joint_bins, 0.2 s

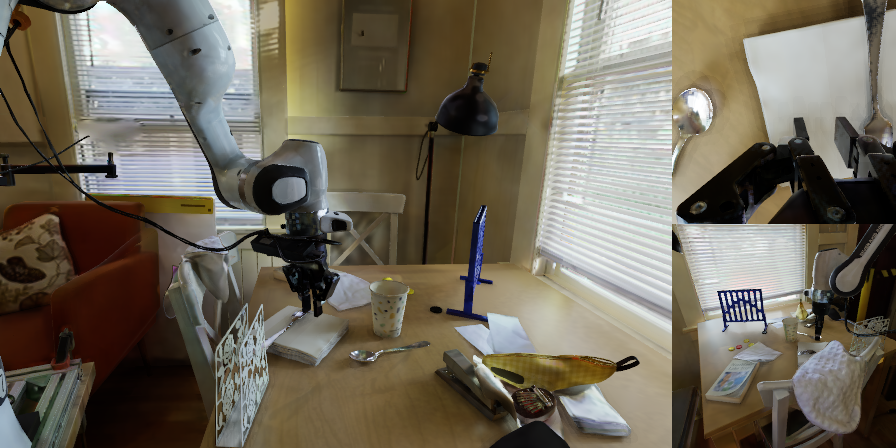R joints 22 19 -3 -131 -1 154 -10, 516 179 85, 6 1 -100, -52 86 -2, 27. Camera 266 -515 440, 39 89 -23, 92 -40 2

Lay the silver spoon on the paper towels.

124 133 124 135 131 130 135 129
